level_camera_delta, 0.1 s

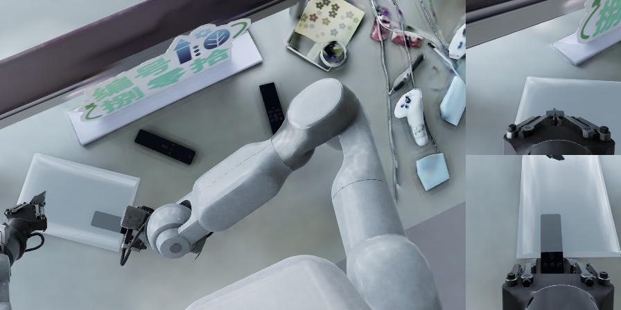R -241 1313 167, -44 89 11, 25 0 97, 45. L -436 1297 244, 11 71 70, 99 0 -15, 0. Camera 1330, 0 97 25, 100 0 0

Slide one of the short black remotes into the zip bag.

R500501499499500500504 L500500500
